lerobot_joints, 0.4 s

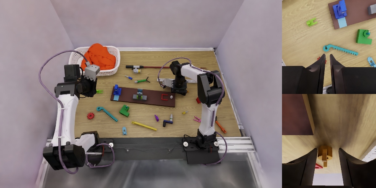R joints 16 119 82 -55 7 -67, 356 -255 12, -2 -13 -99, 99 -11 0, 43. L joints 6 60 64 -57 18 23, 250 293 211, 59 -25 -77, -40 -92 0, 10. Camera -183 49 938, 49 -1 -87, -1 -100 1
{"right_j1.pos": 16.3, "right_j2.pos": 119.4, "right_j3.pos": 82.1, "right_j4.pos": -55.4, "right_j5.pos": 7.4, "right_j6.pos": -67.2, "right_grip.pos": 50, "left_j1.pos": 5.8, "left_j2.pos": 60.2, "left_j3.pos": 63.6, "left_j4.pos": -56.7, "left_j5.pos": 18.3, "left_j6.pos": 22.9, "left_grip.pos": 12}

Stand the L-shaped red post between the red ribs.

{"right_j1.pos": 19.5, "right_j2.pos": 119.0, "right_j3.pos": 93.6, "right_j4.pos": -68.6, "right_j5.pos": 6.6, "right_j6.pos": -63.4, "right_grip.pos": 52, "left_j1.pos": 5.8, "left_j2.pos": 60.2, "left_j3.pos": 63.6, "left_j4.pos": -56.7, "left_j5.pos": 18.3, "left_j6.pos": 22.9, "left_grip.pos": 12}
